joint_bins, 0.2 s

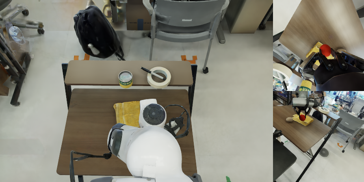R joints -4 35 2 -124 6 173 -62, 608 -23 92, 23 2 -97, -78 60 -17, 43. Camera 245 2 1034, 51 3 -86, 5 -100 -1

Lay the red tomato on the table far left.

143 132 123 136 133 124 147 9
